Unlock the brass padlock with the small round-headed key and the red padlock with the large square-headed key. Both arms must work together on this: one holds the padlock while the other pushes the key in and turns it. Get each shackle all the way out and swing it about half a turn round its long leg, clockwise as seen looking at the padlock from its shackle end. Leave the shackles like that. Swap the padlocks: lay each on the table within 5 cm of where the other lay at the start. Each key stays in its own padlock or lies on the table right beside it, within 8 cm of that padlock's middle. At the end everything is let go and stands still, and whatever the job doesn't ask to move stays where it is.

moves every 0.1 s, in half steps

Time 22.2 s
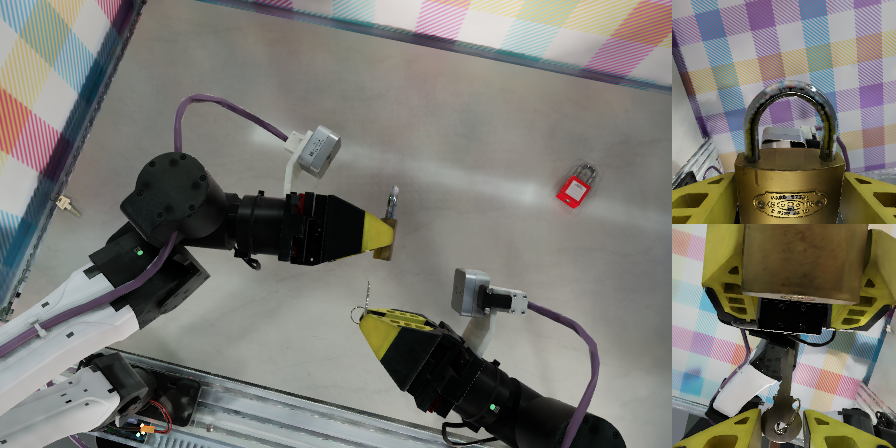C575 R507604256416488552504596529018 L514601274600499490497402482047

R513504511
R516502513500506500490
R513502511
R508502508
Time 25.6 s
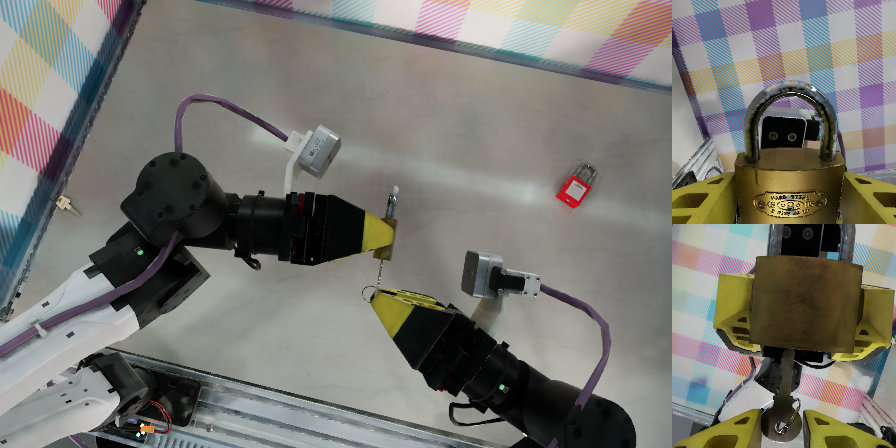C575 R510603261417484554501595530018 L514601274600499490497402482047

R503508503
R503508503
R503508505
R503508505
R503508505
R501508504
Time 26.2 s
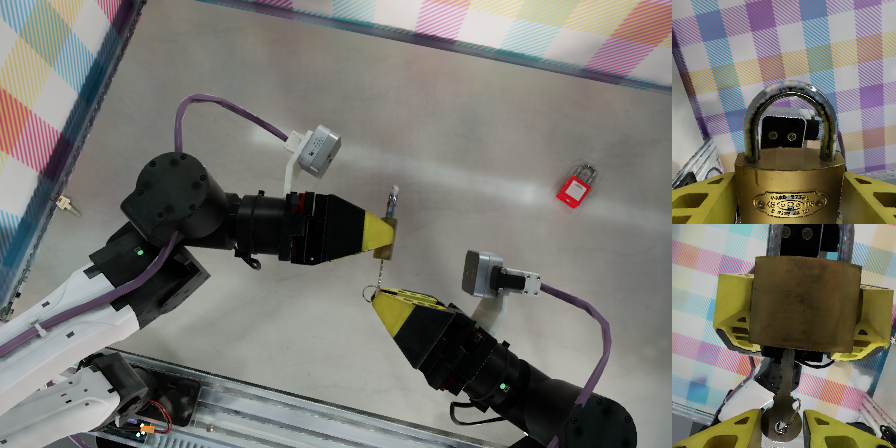C575 R510603261417485554502595530018 L514601274600499490497402482047

R500508502
R500508502
R500506502
R500506500
R500506500
R500506500
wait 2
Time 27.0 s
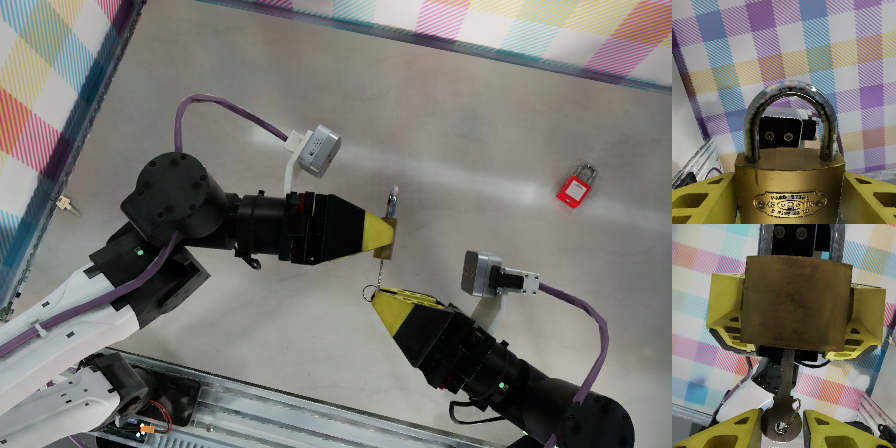C575 R510604261417485554502596529018 L514601274600499491497402482047

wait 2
R500500502500500502490
R503498503501500504490
R504496507501500506490
R504492507504500507490
R506490507504500509490
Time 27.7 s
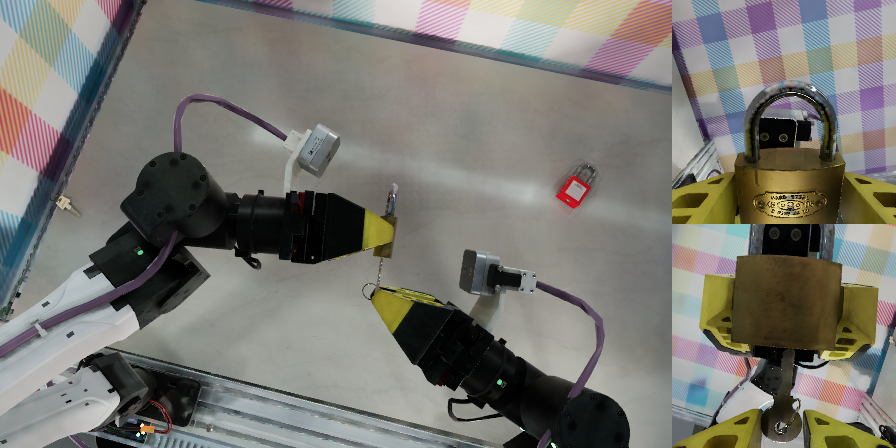C575 R510605262417484554501596529018 L514601275600499491497402482047

R506488507504500509490
R508488508504500509490 L499500496
R509488510504500507490 L499500496
R509486510506500509490 L500500494
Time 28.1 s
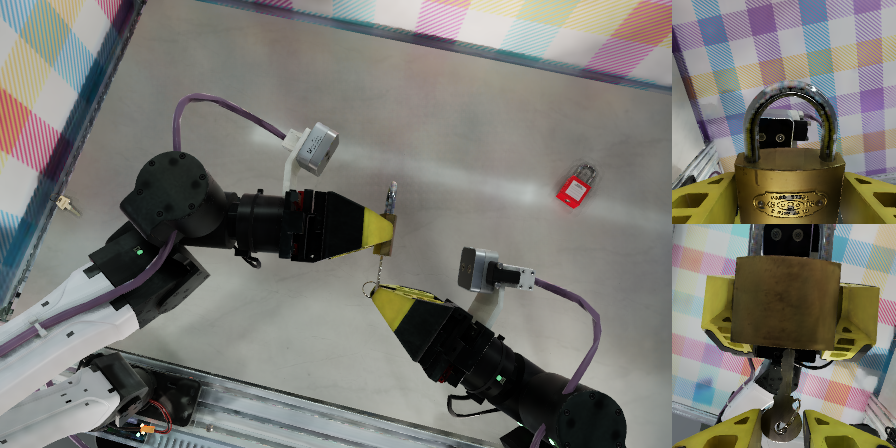C575 R510605262417482553497596529018 L513601275600499492498402482047

R511486512506502509490 L500500494
R511486510504504499490 L500500492
R511486510501506489490 L500500492
R511486510500510482490 L500500492
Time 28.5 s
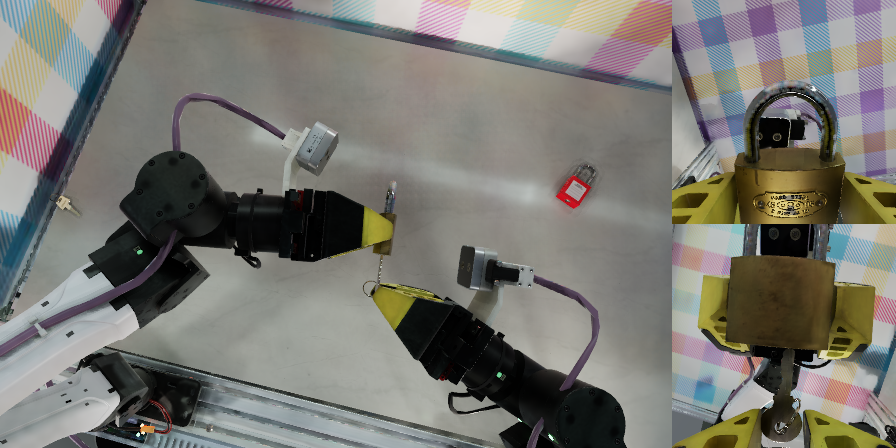C575 R510605262416483552498596529019 L513601276600499492498402482047

R509482512499510478490 L500500492
R509482512500512473490 L500500494
R509484512500512473490 L500498494
R510482514503510489490 L500498494
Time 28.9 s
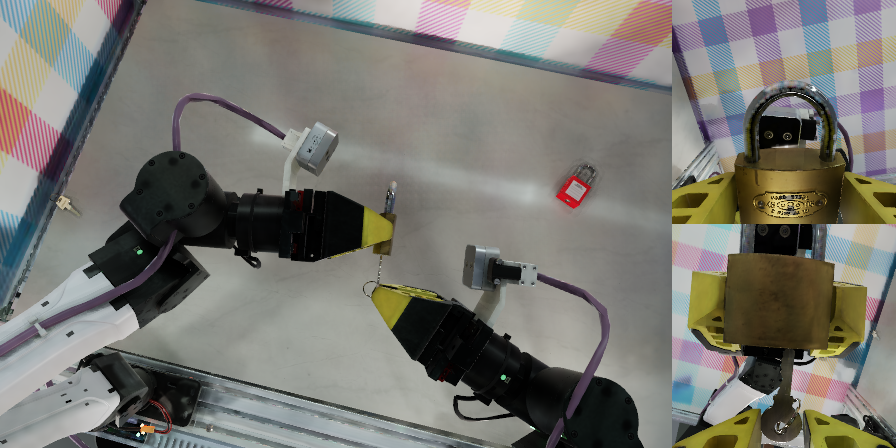C575 R510605262416493553509596526019 L513601275600499492498402482047

R510482514506506507490 L500500494
R510480514507506511490 L500500494
R510480514509506510490 L500500494
R512480514506508507490 L500498494
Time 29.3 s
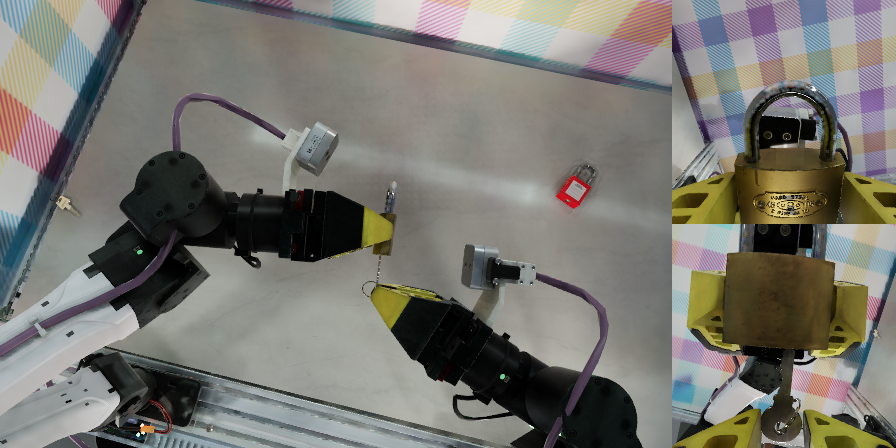C575 R510605262415492553507596526019 L513601275600499492498402482047

R512480514507508504490 L500500494
R512480514505508505490 L500500494
R512480514505508505490 L500500494
R512482514505508505490 L500498494
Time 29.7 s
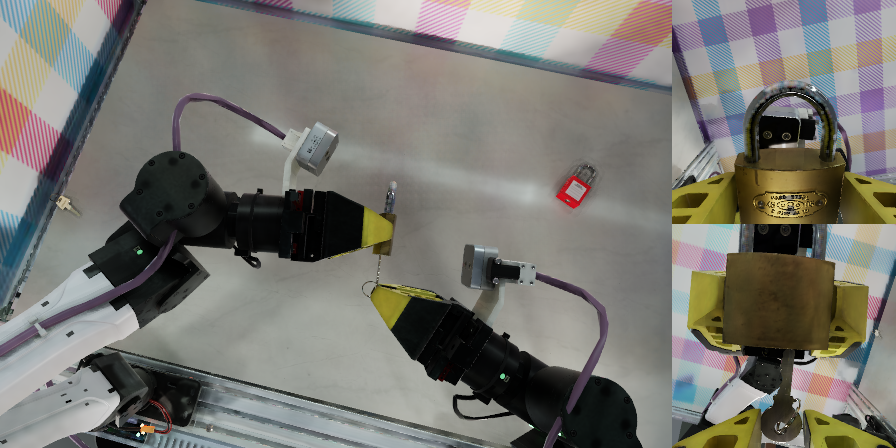C575 R510605262415492552507596526019 L513601275600499492498402482047

R512482514507508504490 L500500494
R511482512507508504490 L501500496
R511484510507508504490 L500500494
R510484508507508502490 L500500494
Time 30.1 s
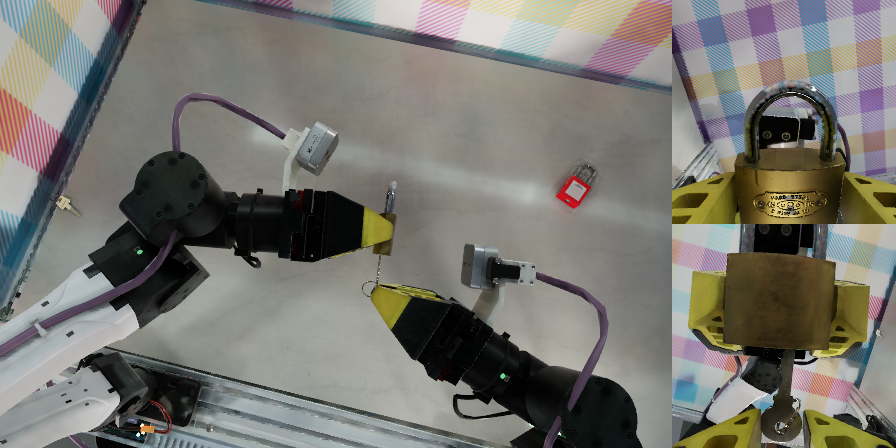C575 R510605262415491552507596527019 L513601275600499492497402482047

R508486506505508503490 L500500494
R507486504505508503490 L501500496
R507486502505508503490 L501500496
R506488500505508503490 L501500496
R506488499505510503490 L501500496
R506488499505510503490
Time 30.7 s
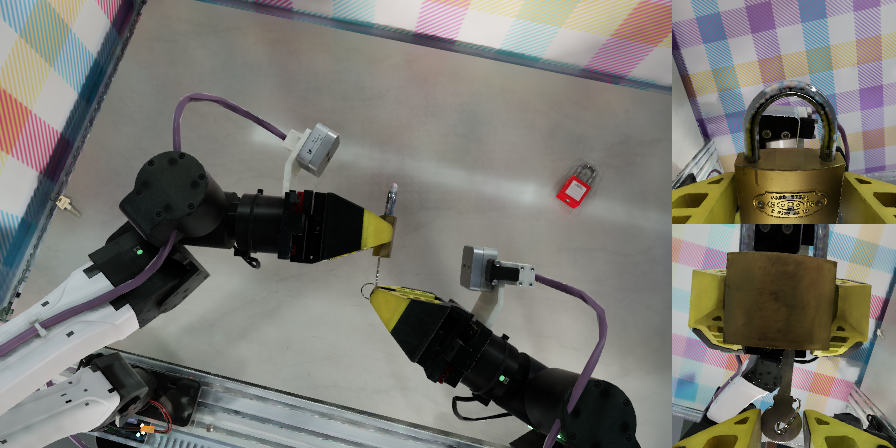C575 R509605262415491552506596527019 L513601275600499491497402482047

R506490499505510503490
R507486502505510503490
R507484502505508503490
R507482502504508501490 L499500504
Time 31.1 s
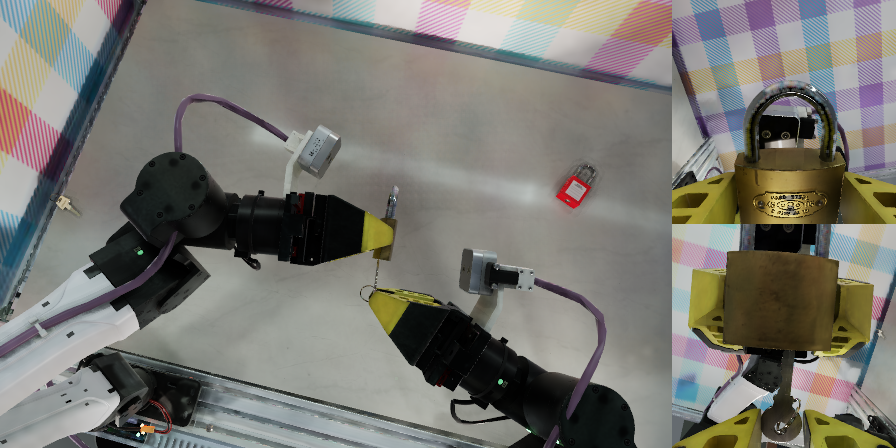C575 R509605261415491552506596527019 L514601274599499490497402482047

R507480502504508501490 L499500504
R507478502504508501490 L499500504
R507476502504508501490 L499500504
R507474504504508501490 L499500504
R510474506504508501490
R510474506504508501490
R508474506504508501490
R508474506504508501490
R510474506504508501490
R507474504505508503490
R507476504507508502490
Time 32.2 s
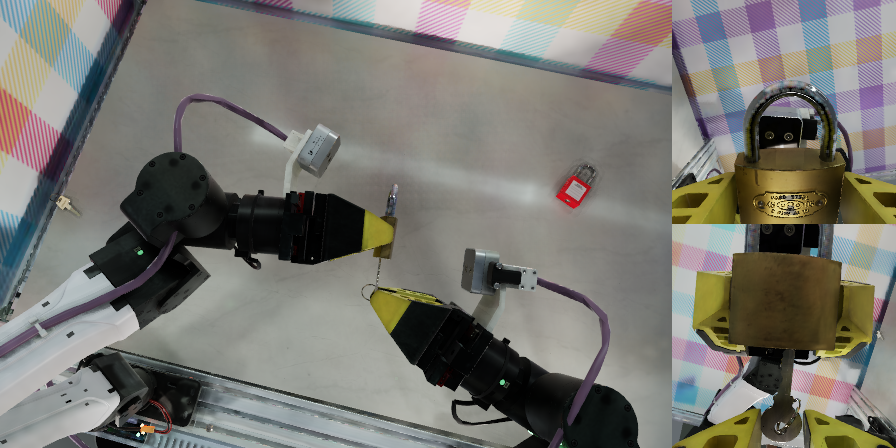C575 R510604261416491553507596526019 L514601275600499491497402482047

R505480505507506502490
R505484503504504501490
R502490501
R502490501
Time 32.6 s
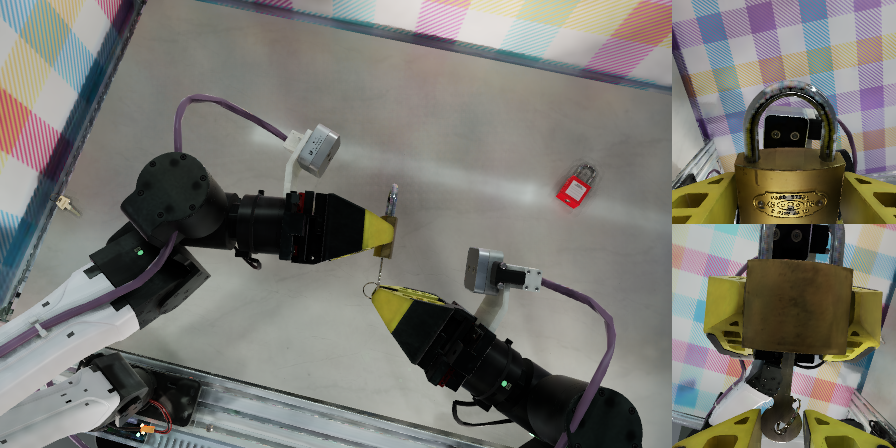C575 R510603262417491555507596527019 L514601275600499491497402482047

R502490501
R504490501
R502492501507500511490
R502494501511500520490
R500494502514498530490
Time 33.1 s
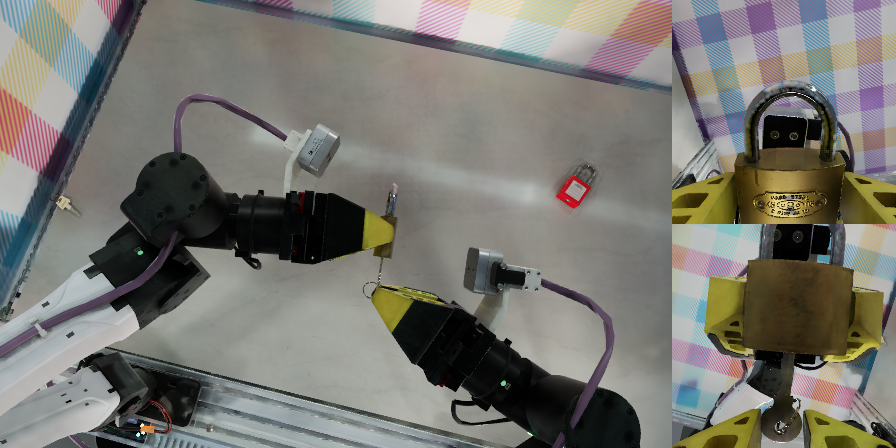C575 R510603262417488555505596528019 L514601275600499492497402482047

R500494502515498535490
R500494500509500518490
R501494498504502501490 L500500494
R501496496499504488490 L502500491
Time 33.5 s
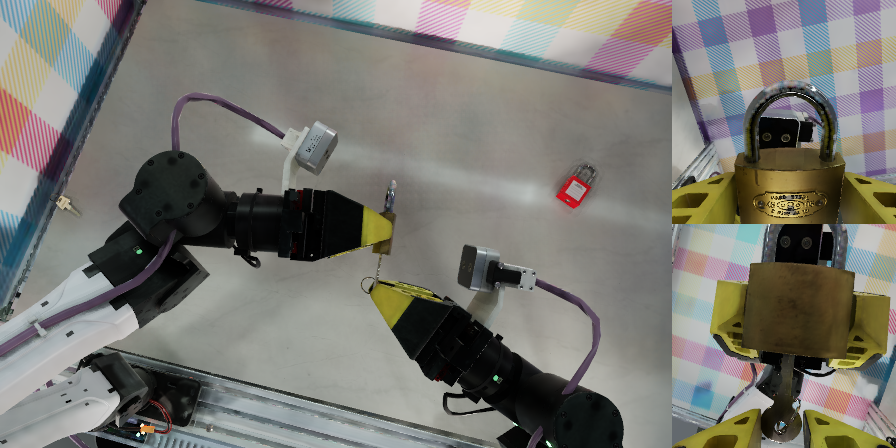C575 R509603263419481555499595531019 L513601275600499492497402482047

R501496496499506478490 L502500493
R499498496497506472490 L501500496
R497498497497506470490
R500498498500502484490
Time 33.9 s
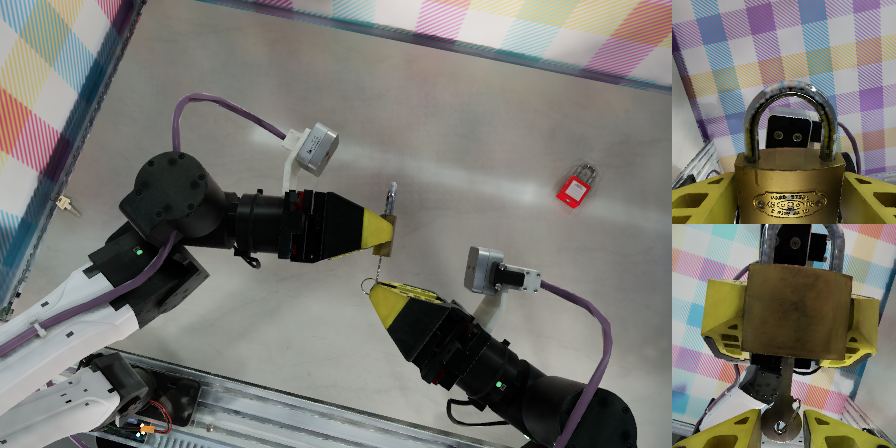C575 R509603263419493558512595528019 L513601275600499492497402482047

R502498500503500497490
R504498499507496511490
R504498501506494517490
R504498501506494517490
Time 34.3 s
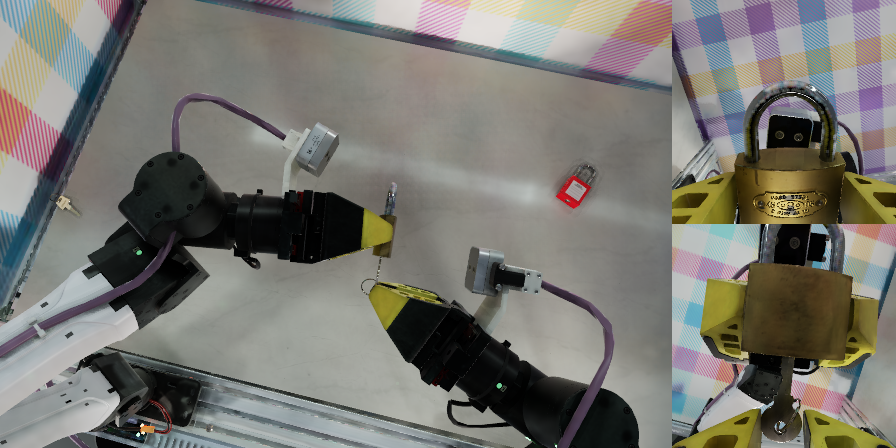C575 R509603263419492557511595529019 L513601275600499492497402482047

R504496501505496513490
R504498501504496509490
R504498501506498509490
R504498501506498509490
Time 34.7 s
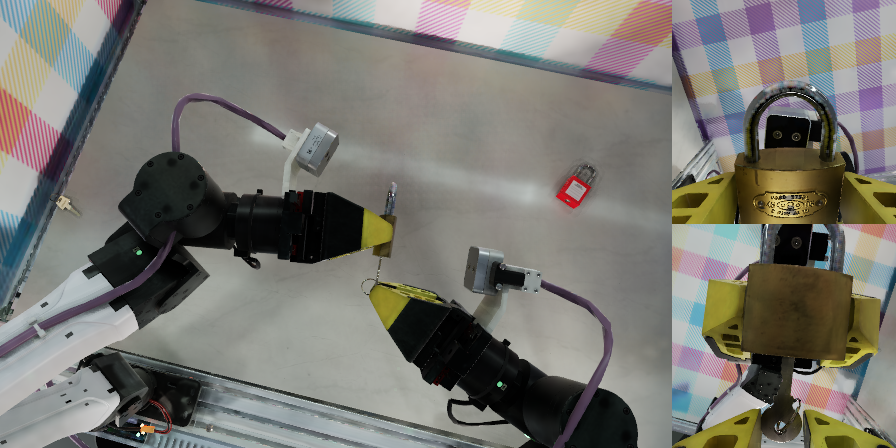C575 R509603263418491557510595529019 L513601275600499492497402482047

R504498501506498507490
R504498501506498507490
R504498501504498507490
R504498501503498505490
